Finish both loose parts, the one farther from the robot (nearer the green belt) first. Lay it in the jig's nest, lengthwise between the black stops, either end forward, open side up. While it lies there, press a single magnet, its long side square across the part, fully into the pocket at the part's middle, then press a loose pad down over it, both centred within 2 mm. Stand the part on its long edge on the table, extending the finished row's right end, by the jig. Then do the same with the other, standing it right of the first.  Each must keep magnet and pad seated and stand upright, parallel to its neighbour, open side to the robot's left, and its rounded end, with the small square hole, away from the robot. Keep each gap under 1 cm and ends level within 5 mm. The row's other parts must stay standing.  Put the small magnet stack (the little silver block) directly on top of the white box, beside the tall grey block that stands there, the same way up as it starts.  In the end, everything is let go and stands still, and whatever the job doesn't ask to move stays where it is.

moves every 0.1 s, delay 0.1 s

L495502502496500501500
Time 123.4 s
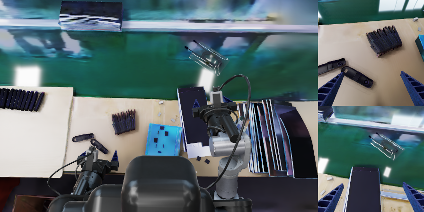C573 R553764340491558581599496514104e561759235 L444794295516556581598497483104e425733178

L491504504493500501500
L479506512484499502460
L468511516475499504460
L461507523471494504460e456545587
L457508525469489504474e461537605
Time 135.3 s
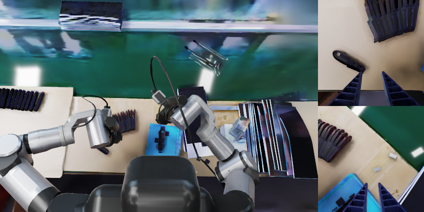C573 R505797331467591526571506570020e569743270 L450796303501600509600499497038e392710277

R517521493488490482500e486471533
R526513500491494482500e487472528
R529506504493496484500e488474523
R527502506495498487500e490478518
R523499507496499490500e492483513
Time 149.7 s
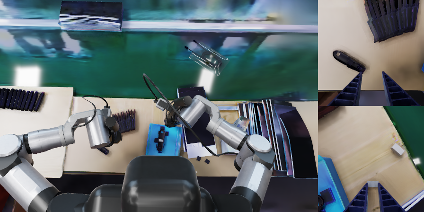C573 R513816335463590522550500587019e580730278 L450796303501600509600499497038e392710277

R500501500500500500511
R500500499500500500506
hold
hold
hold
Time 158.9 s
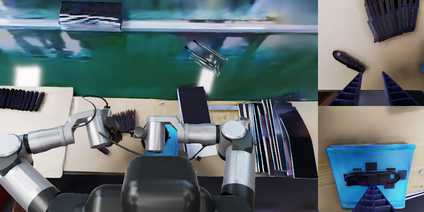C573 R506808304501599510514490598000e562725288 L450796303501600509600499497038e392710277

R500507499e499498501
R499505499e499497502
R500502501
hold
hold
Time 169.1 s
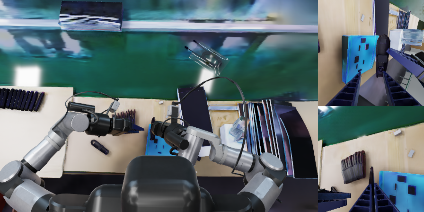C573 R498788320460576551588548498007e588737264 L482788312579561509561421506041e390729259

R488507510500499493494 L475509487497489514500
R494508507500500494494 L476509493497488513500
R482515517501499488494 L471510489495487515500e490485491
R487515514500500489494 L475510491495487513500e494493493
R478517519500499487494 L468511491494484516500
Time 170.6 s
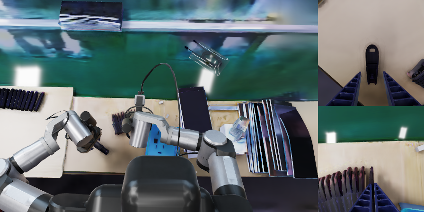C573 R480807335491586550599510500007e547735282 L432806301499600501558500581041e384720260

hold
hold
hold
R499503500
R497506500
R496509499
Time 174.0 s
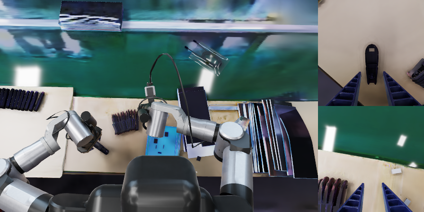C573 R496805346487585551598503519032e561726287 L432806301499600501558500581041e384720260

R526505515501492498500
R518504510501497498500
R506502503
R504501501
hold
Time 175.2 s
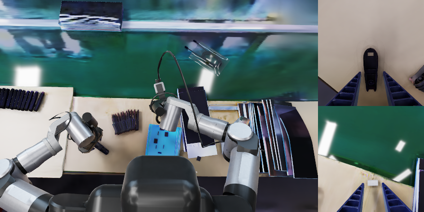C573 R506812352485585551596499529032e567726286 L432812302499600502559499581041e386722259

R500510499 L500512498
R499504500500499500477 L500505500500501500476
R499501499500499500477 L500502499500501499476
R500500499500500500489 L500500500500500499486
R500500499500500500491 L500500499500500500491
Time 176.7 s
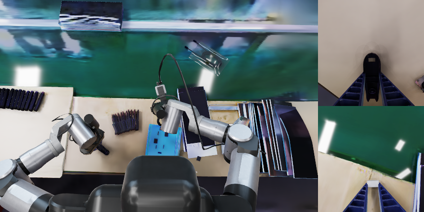C573 R509812348487585551596499527019e572726284 L435812301498600500563501577027e390725263

R527474463500506501490 L550476508500520502490
R531477457500506501490 L558482509500524503490
R535481453500506501490 L562487510500526504490
R535483454500506501490 L560491511500525504490
R538487454499507500490 L560494510501525504490
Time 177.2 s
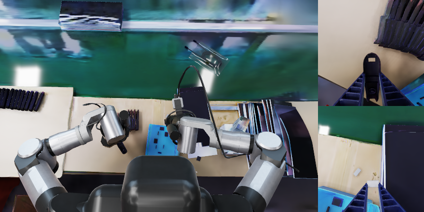C573 R527801327494585553599499513019e592721275 L464803304493600501590506544027e410728279

R540488455500507500490 L560496510502525505490
R542490457500507500490 L561499509501526505490e563487529
R544492457499507501490 L559501510502525504490e564483523
R547493460499506501490e535476457 L552504511503522504490
R549495462499506500490e532469456 L547507508502520504490
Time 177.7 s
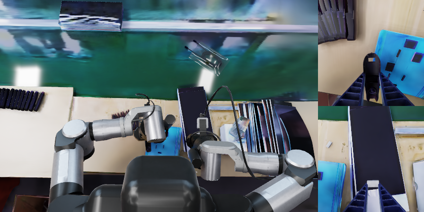C573 R548796307500584554600499501019e608713260 L493803307489599507599511504027e438726291

R551497470500507500490 L531507507502513502490
R553499475499506500490 L517506505501507501490
R551502483499504500490 L506504503501503501490e511489504
R546503492499503500490 L503500502e505487506
R533504498 L499499504
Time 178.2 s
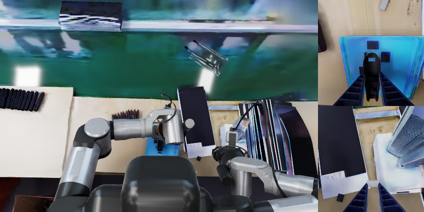C573 R574795295505585553600500491019e619693241 L505806308488599511598514487027e453723292

R520502502
R508501501
R504501500
hold
hold
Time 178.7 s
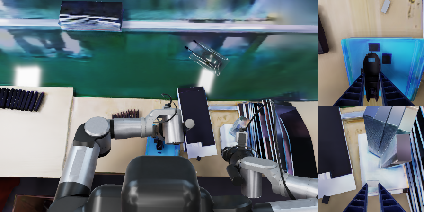C573 R582796294506585553599500490019e619687239 L505806309487598512598514486027e453722292

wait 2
R500504500
R500507500
R499510500 L499506499
R499511500 L499512499
R500508499 L499513499e503500499
R500504499 L499510499499500500490e503499500
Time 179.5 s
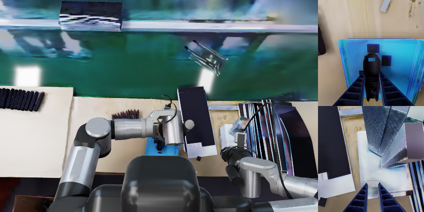C573 R582800295506585553599500490019e620690239 L505809309488599512598514487027e454722292

L502504501
L505501499
R500501500501500500514 L504500499500500500514
R500501500501500500512 L501500500500500500512
R500501500500500500508 L500500500500500500508
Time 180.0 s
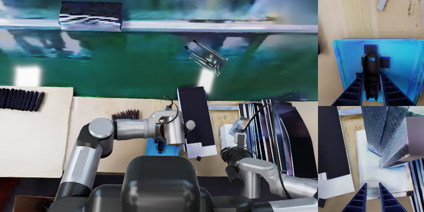C573 R582800295506584553599500490026e620691239 L506811308487599511598514486034e455722292

hold
hold
hold
hold
hold
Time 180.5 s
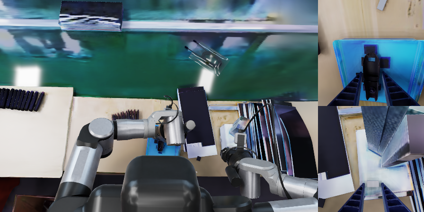C573 R582800294506585553599500490030e620691239 L506811308487599511598514487037e455722292

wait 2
R500496500 L499495500
R500491500 L499491500
R493485499 L488484500500499499500
R486481498500500500500 L478478498500498498500
R469485499499501500489 L462479495500498497500
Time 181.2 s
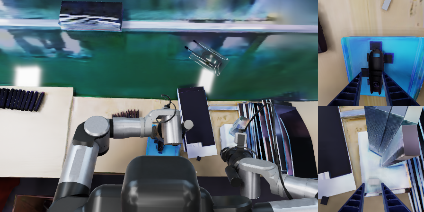C573 R579796294506585553599500489030e618693242 L501805308488599511598513488037e446720293

R457490501498503500489 L451482491499498496500
R445497508497503502494 L443487490499498496500
R444501515496504502500 L443490490499498495500
R445505523496506502500 L442493489499497495500
R448507529496508501500 L442493489499497495500
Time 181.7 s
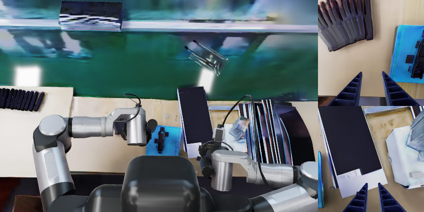C573 R557795297509588546598499482020e611711254 L475798306495599510600506493037e418715292

R452510533495509501500 L447494490499497496500
R454511536495509502500 L452496492500497497500
R458512538495510502500 L468498494500498497500e469492475
R459513539494510502500 L479499495e481497482
R462514541494510502500 L492499498
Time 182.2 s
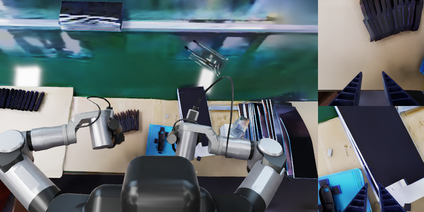C573 R532801314513593534594500466020e586728275 L452796302501600509600500497037e394708279

R463515542494510502500 L497500499
R469514538494510502500e452495521
R474512535495509502500e456492517
R484508526497506501500
R490505515498504501500
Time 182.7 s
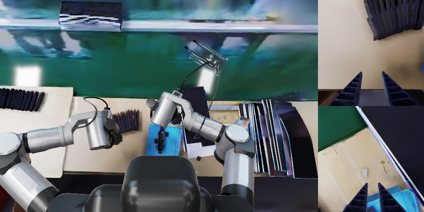C573 R514809334513597522587499451020e562728286 L450796302501600509600499497037e392707277

R497502507
R499500503
hold
hold
hold
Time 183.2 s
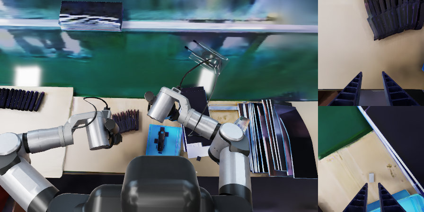C573 R513810336513597521586499450020e557728287 L450796302501600509600499497037e392707277

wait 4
R499505500
R500511500
R501517499
R502520498
R502514498
R502508499
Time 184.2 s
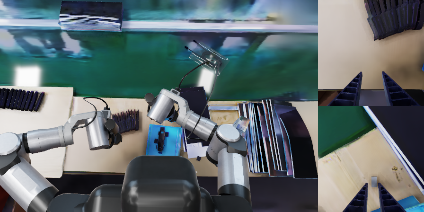C573 R513816336512597521586500450020e556729286 L450796302501600509600499497037e392707277

R501504500
R501502499
R501501499500500500480
R501501499500500500480
R501501499500500500492
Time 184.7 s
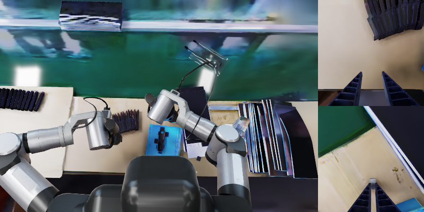C573 R513817336512597521586500450009e555730286 L450796302501600509600499497037e392707277

R502501499500500500492
R501501499500500500492
R501501500
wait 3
R501495498500497499492
R500490496500493499492
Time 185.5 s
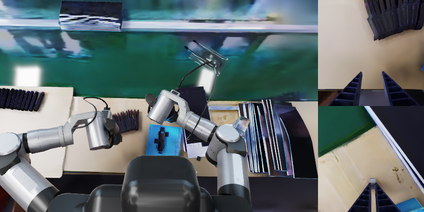C573 R513816335513597521587499451009e557729286 L450796302501600509600499497037e392707277

R496481490500481499492
R494475485500471499492
R492476479500463499492
R492479476500458499492
R492484475500456499492
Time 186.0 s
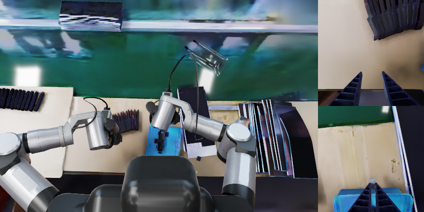C573 R511806326502597524600497505009e566726286 L450796302501600509600499497037e392707277

R492487476501456499492
R492489475502457499492
R492491475502457499492
R493495474501456499492
R493497474502457499492
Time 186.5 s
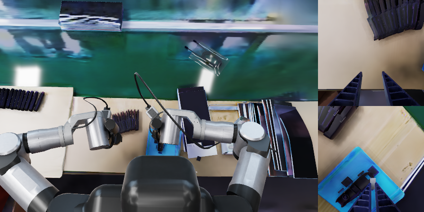C573 R507802313485597520564494577009e576720286 L450796302501600509600499497037e392707277

R494502477502461499492
R494507478501464499492
R497508486501476500492
R498508491501487500492e503505497
R499504496501494500492e501505497
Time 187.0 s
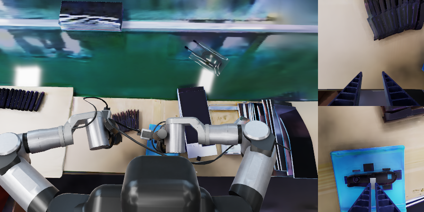C573 R505805304477597513517491598009e579717286 L450796302501600509600499497037e392707277

R499501497
R498498500
R498498501
R499499501
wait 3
R500503501
R500507501
R501512500
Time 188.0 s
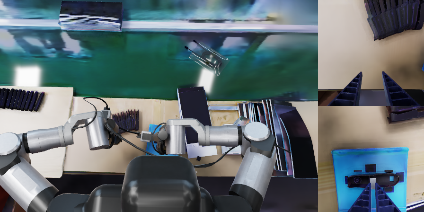C573 R505806304476596513514490599009e579719285 L450796302501600509600499497037e392707277

R500513499
R501509499
R500505500
R500503499
R500502499
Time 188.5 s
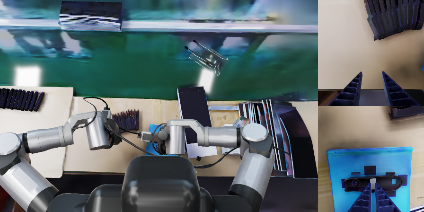C573 R505810304477596513514490599009e579721285 L450796302501600509600499497037e392707277

R500501499499500499514
R500501499499500500506
hold
hold
hold
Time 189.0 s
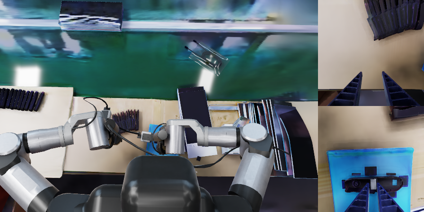C573 R505810304476596512514491599015e579721285 L450796302501600509600499497037e392707277

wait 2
R501496499
R501491499
R499492500
R497495502
R498498501501500500485
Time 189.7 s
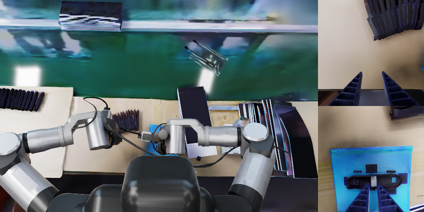C573 R506808303477597512514491599015e579720285 L450796302501600509600499497037e392707277

R498498501501500500485
R497502501
R497506501
R499506501
R500504500
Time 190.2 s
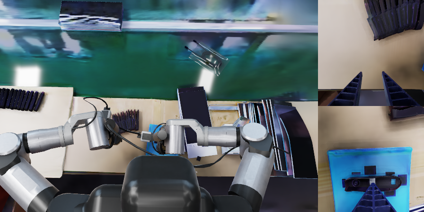C573 R505810304477597513514491599000e578720285 L450796302501600509600499497037e392707277

R499502500
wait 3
R499498500
R499496499
R504491497499506499527
R510486495499512498527
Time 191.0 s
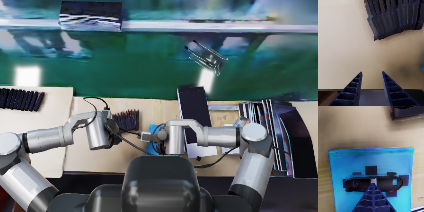C573 R506809303478597512516491598004e579721285 L450796302501600509600499497037e392707277

R521488492498524498518
R530492487497535497500
R536498484496540496500
R536500483495541497500
R538502483494542498500
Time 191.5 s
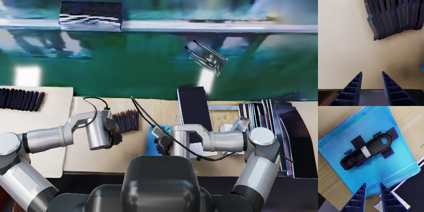C573 R519806297492598515567494574026e585722280 L450796302501600509600499497037e392707277

R538503483494543498500
R538504482494543499500
R537504482494543501500
R536504484494541502500
R534504485495539502500
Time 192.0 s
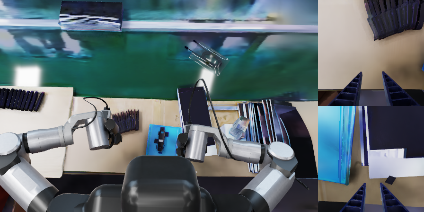C573 R539808287502600505600498502026e597724269 L450796302501600509600499497038e392707277

R524503489497528501500e520498474
R515502493498518501500e513499481
R507500497499508501500
R503499500
hold
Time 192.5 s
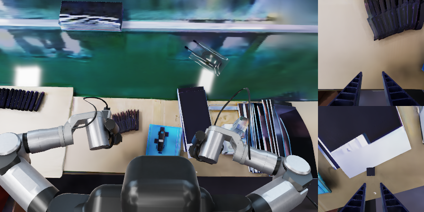C573 R548810283501600500594499465026e605722259 L450796302501600509600499497038e392707277

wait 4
R499505501
R499511501
R500517499
R500520499
R500514498
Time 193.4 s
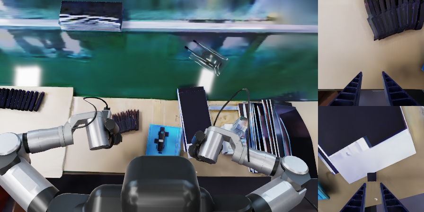C573 R548815284500600500594500465026e604724258 L450796302501600509600499497038e392707277

R500508498
R500504499
R500503499
R500503499500501500483
R500503499500501500483
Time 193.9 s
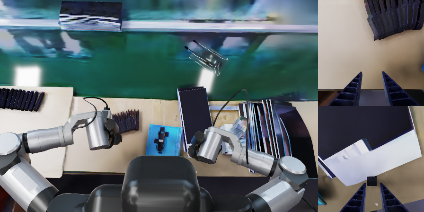C573 R548816284500600501594500465022e603725258 L450796302501600509600499497038e392707277

R503503498499501499490
R505503497
R505503497
R502502498
R502501498
